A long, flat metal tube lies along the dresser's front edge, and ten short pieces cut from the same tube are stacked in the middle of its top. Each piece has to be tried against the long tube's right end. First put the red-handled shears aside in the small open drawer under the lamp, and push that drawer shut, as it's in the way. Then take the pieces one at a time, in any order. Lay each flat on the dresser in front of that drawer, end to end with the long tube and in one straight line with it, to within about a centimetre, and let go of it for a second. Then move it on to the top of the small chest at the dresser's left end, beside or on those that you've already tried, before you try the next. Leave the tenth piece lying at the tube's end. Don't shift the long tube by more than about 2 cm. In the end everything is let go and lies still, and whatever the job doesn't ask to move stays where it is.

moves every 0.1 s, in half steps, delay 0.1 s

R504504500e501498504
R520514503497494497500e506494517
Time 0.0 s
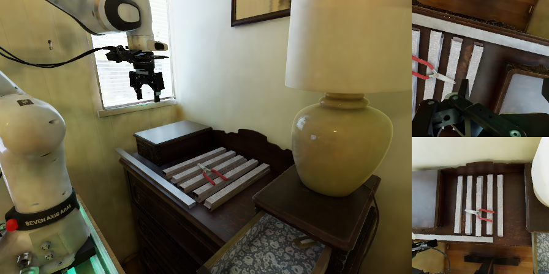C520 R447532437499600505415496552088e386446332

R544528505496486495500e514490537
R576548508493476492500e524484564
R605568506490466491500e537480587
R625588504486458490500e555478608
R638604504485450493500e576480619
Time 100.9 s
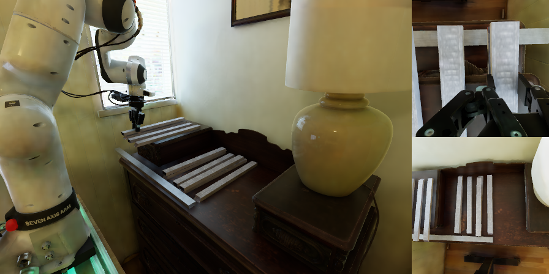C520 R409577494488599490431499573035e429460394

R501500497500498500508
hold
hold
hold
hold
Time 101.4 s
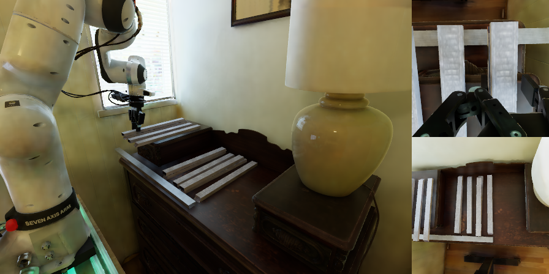C520 R409577494489599490431500573046e429459394

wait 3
R506472493
R514444486
R552442451
R583450418
R613484385500500504512
R627512365500500504513
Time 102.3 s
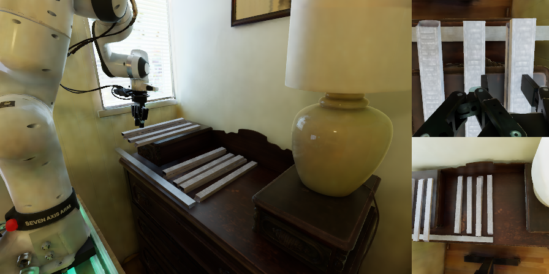C520 R418571488490599489430501572047e427455387

R628532363501500504510
R624538368
R622540374
R622538375506500500500
R624536379506500500500
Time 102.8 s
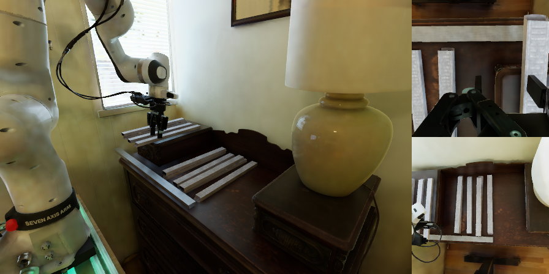C520 R445577462488598486430501572059e423448375

R623534384506500500500
R623538388507500502500
R623540390507500502500
R618552398507498502500
R616564404506498500500
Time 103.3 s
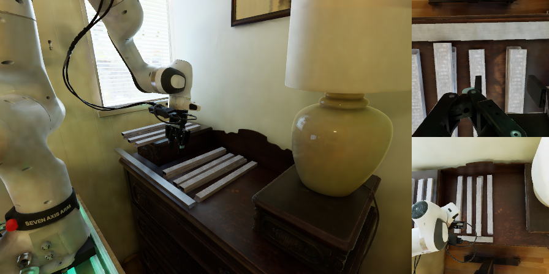C520 R470584436487598486431501572059e424447369

R591578430506496500500
R570592453505496502500
R539590485506496504500
R522582507508496504500
R510558522507498502500
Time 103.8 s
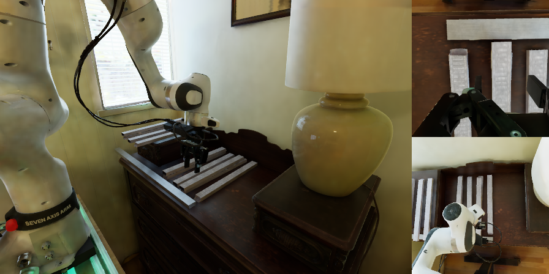C520 R485596419488598486430502572059e433450366

R508536527507500502500
R508520527
R509512529
R510510526
R508510527
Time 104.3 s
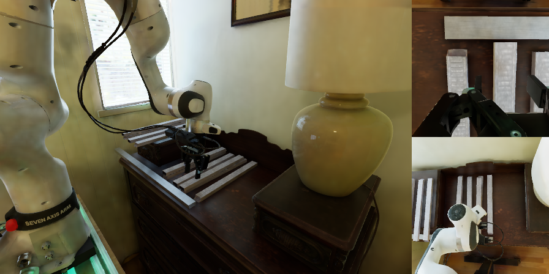C520 R486600419487598487429500571059e438452367

R507512523
R503510518
R498508511
R498504507
R498498501
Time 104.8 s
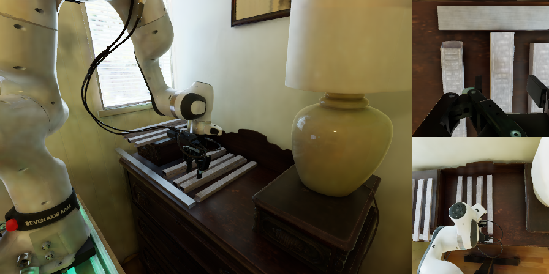C520 R487602422487598489430499571059e441453367

R499496498
R500496496
R500496496
R500496496
R500496496
R500496496
R500496496
R500496496
R499496496
R499496496
R497496497
R497498497
R496500495
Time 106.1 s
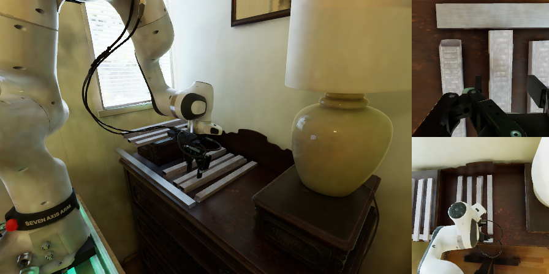C520 R487601423487599489430499572059e441453367

R496500495
R496500495
hold
hold
hold
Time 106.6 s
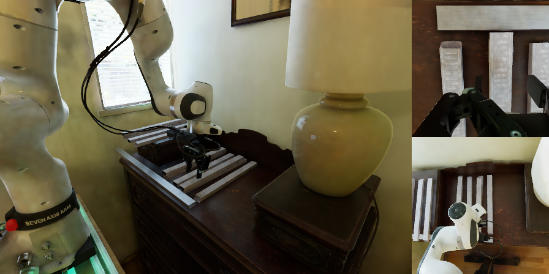C520 R487601422487599489430499572059e441453367

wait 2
R499518498
R499536498
R501548497
R503558503
R503550507
R502538512
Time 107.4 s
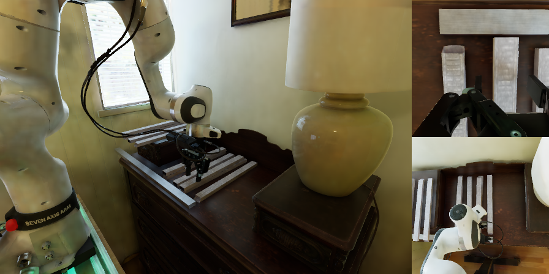C520 R486605420487598487430500571059e443454367

R506526515
R508518516
R508516516501500497460
R507514512500500500460
R503512509500500500460
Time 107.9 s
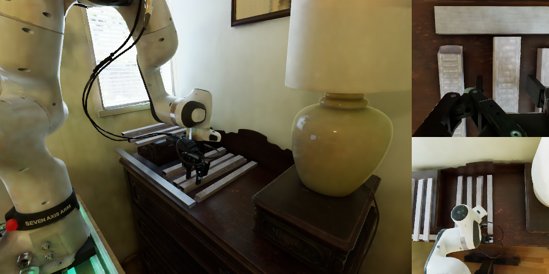C520 R486608421487598488430500571052e445456368

R505508507500500500460
R505504502500500500463
R502502499500500500469
R499502498500500500469
R499502498500500500469
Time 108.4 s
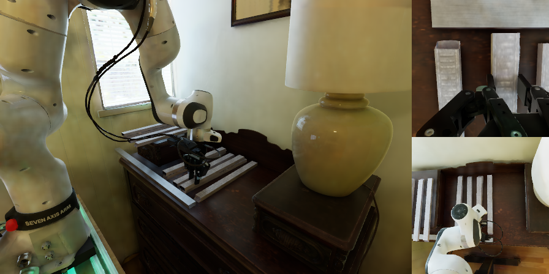C520 R487609422488599488430500571032e446456369

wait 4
R493472494
R488442492500504500490
R464422494500526500490
R441404496500548500490
R419416496497566499490
R406436494495578498490
R401456492495584498490
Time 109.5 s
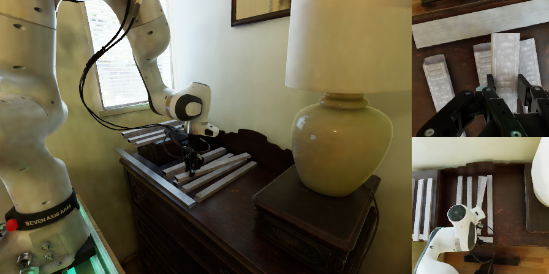C520 R481601425484599494449497586032e438452368

R402470496497586497490
R408476500498588494490
R413478501498588494490
R421478500497588493490
R428476497497588493490
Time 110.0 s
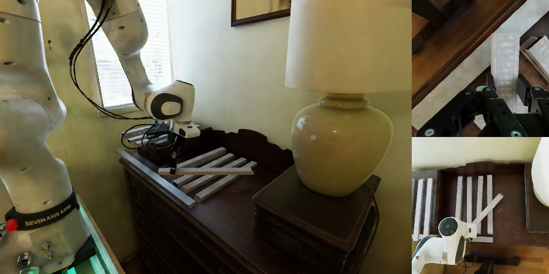C520 R464599428481598502503499600032e427448368

R443476489497588493490
R454478485497590493490
R493480453496586495490
R527482424496582495490
R571484388498562494490
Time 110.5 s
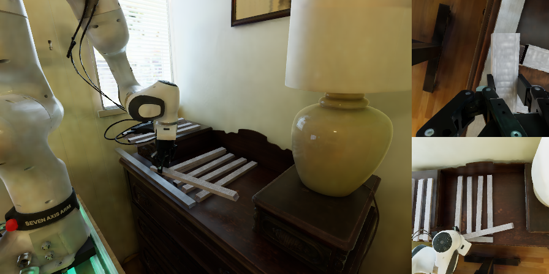C520 R455599427485598510556501583032e418445367

R605484363498542494490
R623486350499522496490
R627488348501508497490
R626490351
R622490358
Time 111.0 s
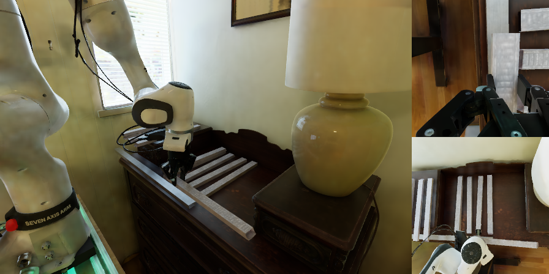C520 R475598403491599511574499567032e419444362

R617500373501492504490
R612510383502490506490
R588540416502492506490
R565564446503492507490
R537570480504492505490
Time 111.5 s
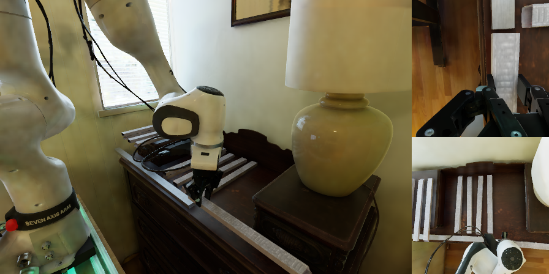C520 R496601378492599510574499567032e430447356

R522566501503492503490
R514542508503492501490
R509518507503494501490
R510498505
R510488503
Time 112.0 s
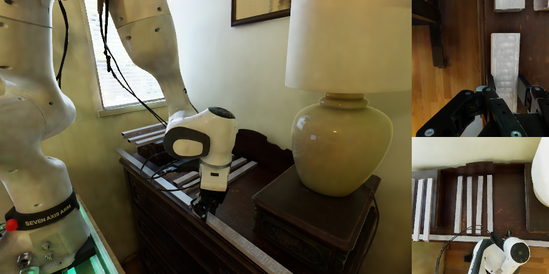C520 R499612377489599511573501568032e444453354

R507486502
R503486501
R500488500
R497488499
R496488500
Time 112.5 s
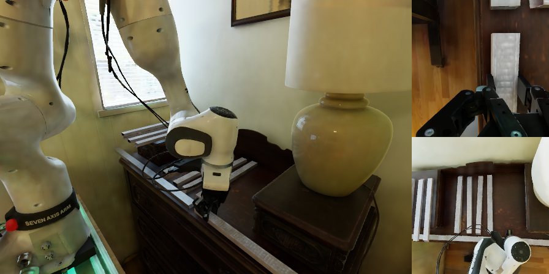C520 R501612377490599511572500569032e444453354

R496490500
R494492500
R494494500
R494498500
R494500500
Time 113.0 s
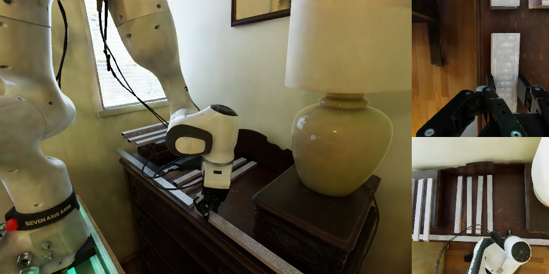C520 R501610377490599511572500570032e443453354

R494500500
R496502500
hold
hold
hold
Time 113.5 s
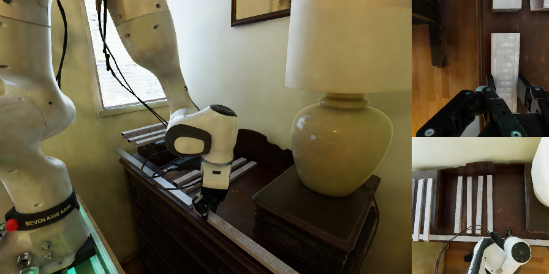C520 R500610377489599511572500569032e443452354

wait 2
R493504511
R484510521
R480512527499500496490
R479514529
R488512524
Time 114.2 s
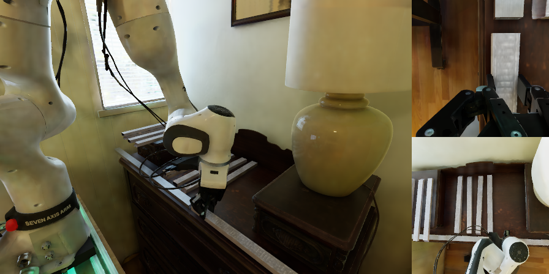C520 R498611379488599511571500570032e443452354

R494510517
R502506510499506496490
R505506507499506496490
R507504506499506496490
R505504507499506496490
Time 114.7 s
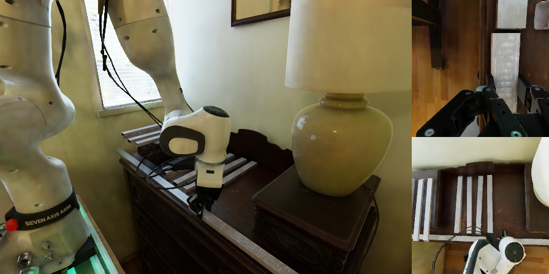C520 R496612381489599511570500571032e443452355

R503504507499504498515
R502506506497502499515
R503504501498502501515
R501506497498500501508
R502506495
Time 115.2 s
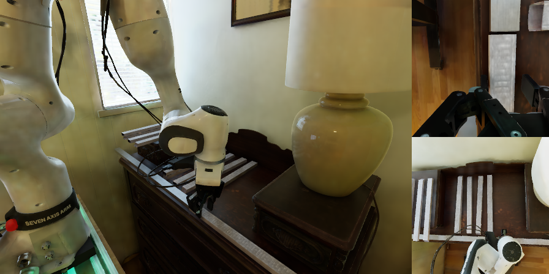C520 R496612382491599511572499569047e443452356

R502504495
R501504497
R502504499
R501504502
hold
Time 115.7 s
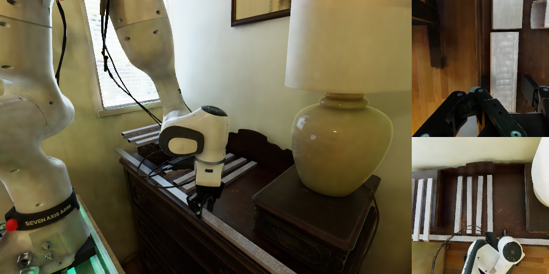C520 R496612381491599510572500570046e443453356

hold
R503502503
R504504500
R503506501
R502506499
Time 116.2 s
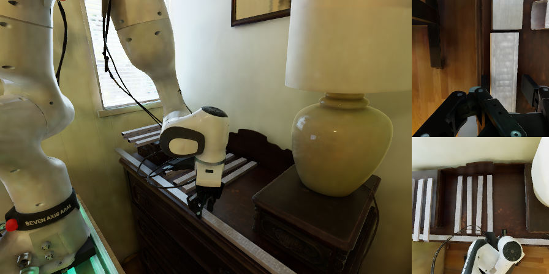C520 R496613381490599510572500570046e444453356

R500506500
R502502499
R502502499
R502500499
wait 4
R498500501500500500460
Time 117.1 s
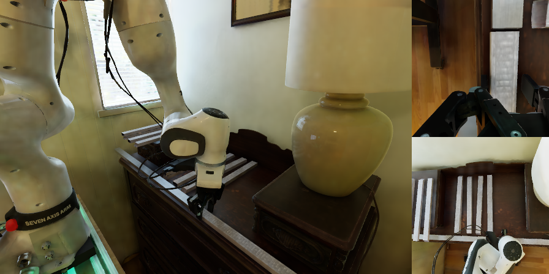C520 R497613381490599510572500570046e444453356

R498500501500500500460
R498500501500500500460
R500500500500500500466
R500500500500500500469
R500500500500500500469
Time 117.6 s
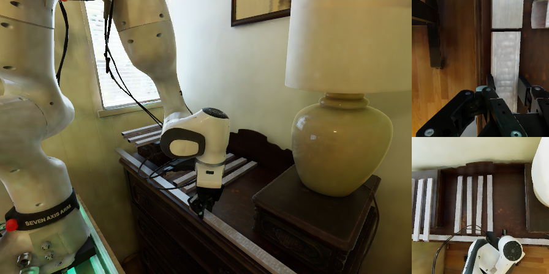C520 R497613381490599510572500570032e444453356

R500500500500500500469
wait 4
R499470496
R498442490
R483394500
R464350511
R431334543
R399334567
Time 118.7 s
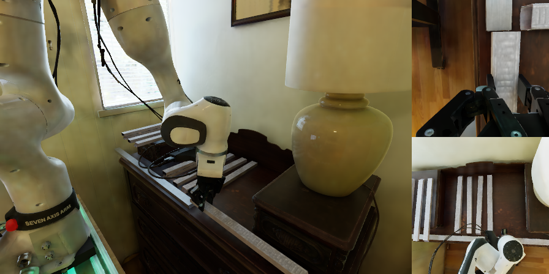C520 R497603383490599511573500569032e434449356

R373352588499492498490
R361370597499488498490
R359390604499478496490
R364406606499468496490
R369426613499454498490
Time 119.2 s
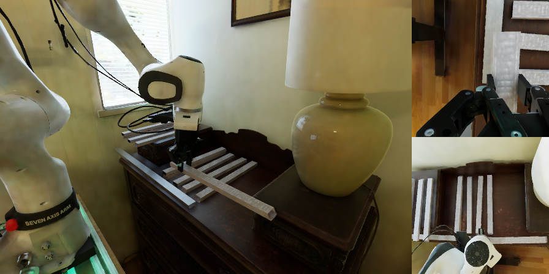C520 R477580403489599510566500575032e402443359

R374442620499444498490
R379458628500432500490
R384468635501422502490
R389476642501416504490
R394480644502412506490
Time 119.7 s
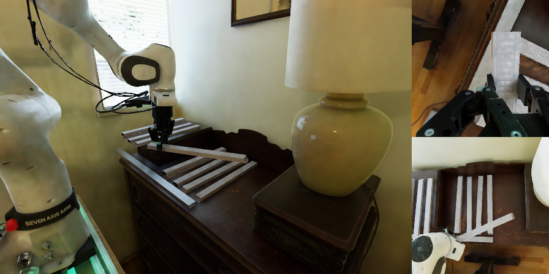C520 R455571427490599504532500595032e388444357

R396486645500410506490
R399488647499408509490
R398490649497408510490
R396490652497408510490
R400492650498412511490
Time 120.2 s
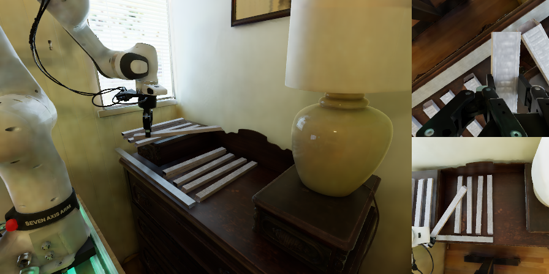C520 R436569454492600498477500597032e397444363

R401496646496414512490
R419518622496428512490
R435540601496442512490
R460552564496464512490
R476554539496478512490
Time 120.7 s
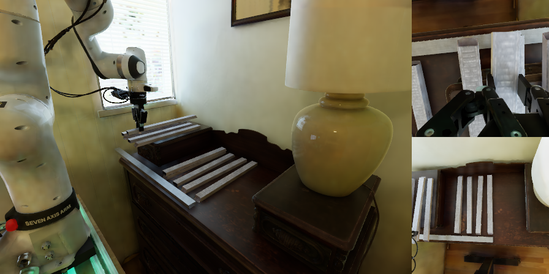C520 R420572476494600493436501577032e416447376

R491534522497490510490
R498514518500496504490
R499496515
R498490511
R496488508
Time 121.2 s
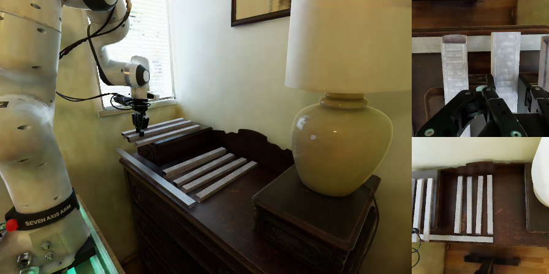C520 R419578479490599491431500573032e425452383

R498490507
R500492504
R501494502
R501496497
R500496496
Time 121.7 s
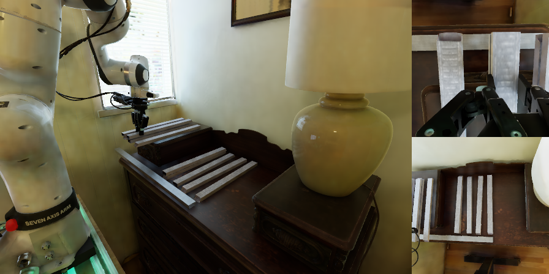C520 R418577480490599492431499572032e425452383

R500498496
R500498496
R500498496
R500498496
R501498497
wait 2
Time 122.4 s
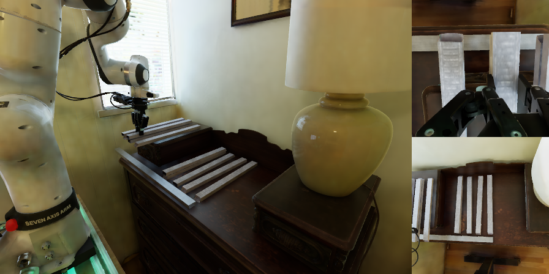C520 R418577480490599491431499572032e425452383

R500500500
R500502500
R500504500500500500515
R500502500500500500515
R500502500500500500515
R498502501500500500508
hold
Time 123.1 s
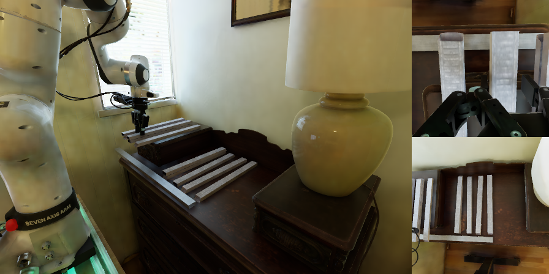C520 R419577480490599491431499572047e424452383

R499504498
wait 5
R506474493
R515444488
R560444461
R601450434499498503500
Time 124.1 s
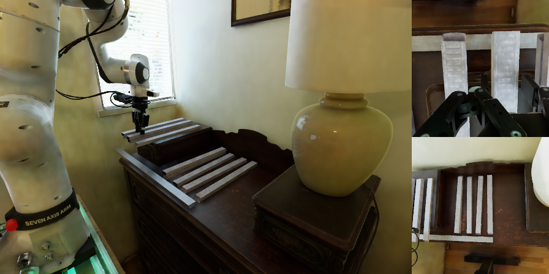C520 R420575479490599491432500573046e423451382

R639482408500498504513
R654514393500498504513
R654546387498498505510
R646564392500498506500
R624590413502496506500
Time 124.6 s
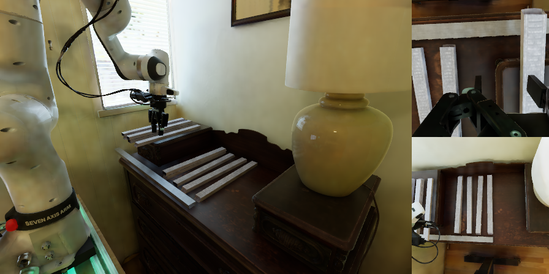C520 R447574463489599488433502575059e422448374

R608612430504496505500
R573624456506494504500
R545630477507494506500
R518612497507494506500
R505590509506494504500
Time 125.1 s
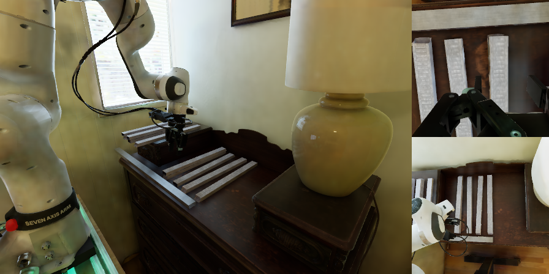C520 R465592449488598487434502575059e433452375

R497556516505496502500
R496530518
R499512520
R503506520
R504506518
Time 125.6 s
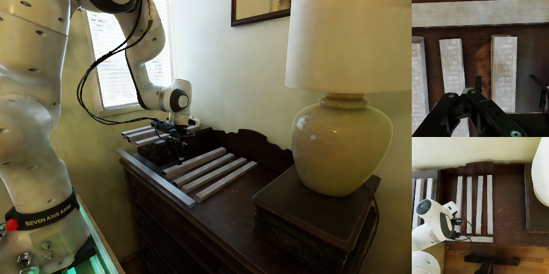C520 R465601449487598487432501573059e440456377

R502506512
R501508508
R500508504
R499504503
hold
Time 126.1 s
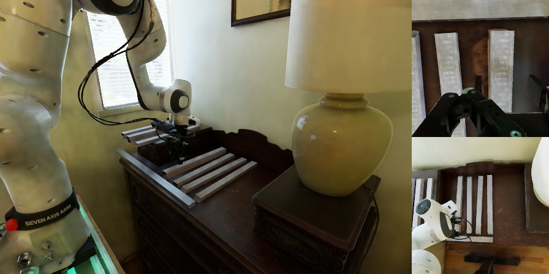C520 R465601450487599489432500573059e441457378

hold
hold
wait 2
R499516498
R499534498
R499546498
